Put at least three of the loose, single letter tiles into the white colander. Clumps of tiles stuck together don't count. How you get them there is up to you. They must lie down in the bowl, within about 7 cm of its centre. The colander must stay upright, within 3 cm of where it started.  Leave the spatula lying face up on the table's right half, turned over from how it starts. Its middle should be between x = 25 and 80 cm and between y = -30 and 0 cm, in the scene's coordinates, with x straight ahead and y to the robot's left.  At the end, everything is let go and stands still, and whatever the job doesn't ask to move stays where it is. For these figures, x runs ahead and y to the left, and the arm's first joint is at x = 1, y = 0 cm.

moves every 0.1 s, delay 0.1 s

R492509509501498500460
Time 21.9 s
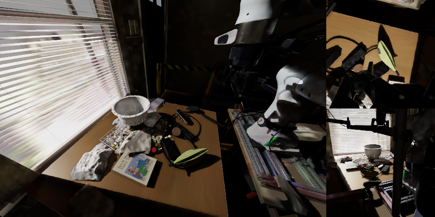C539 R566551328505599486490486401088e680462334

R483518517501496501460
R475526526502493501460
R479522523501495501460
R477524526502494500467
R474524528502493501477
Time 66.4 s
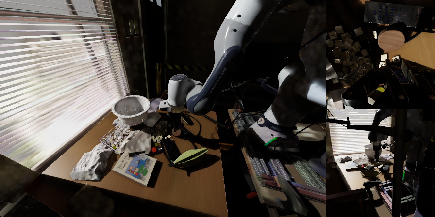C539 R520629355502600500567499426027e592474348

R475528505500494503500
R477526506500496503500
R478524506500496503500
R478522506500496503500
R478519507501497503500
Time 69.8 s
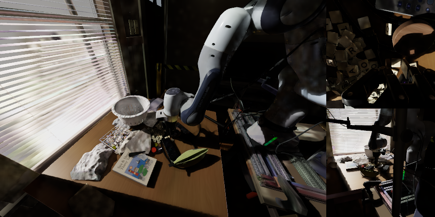C539 R514645357499600500572501431027e581488351

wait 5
R501501500
R502502500
R503504499
R503505499
R503505499500500499500
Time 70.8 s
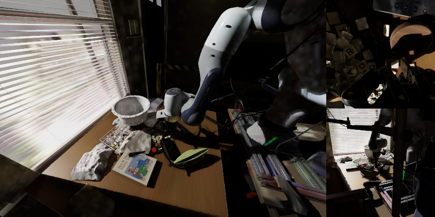C539 R515645356500600500572500431027e581487351

R502506499
R502506499
R503507499
R502507499
R501507499
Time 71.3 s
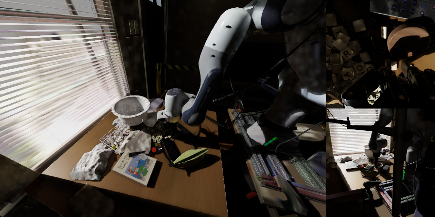C539 R517646356501600500572499431027e581487351

R500506499
R500506499
R500506500
R500506500
R500506500
R500500500
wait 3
R499499500
R498497501
R496497502
R495498503
R495498503
R495498503
R495498503
R495498503
R495498503
R495498503
R496499502
R498500502
hold
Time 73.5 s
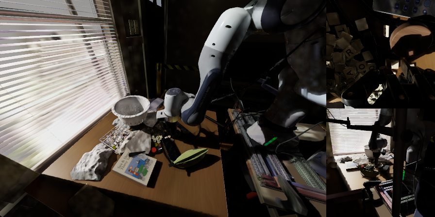C539 R515646357500600500572500431027e581487351

hold
hold
hold
hold
hold
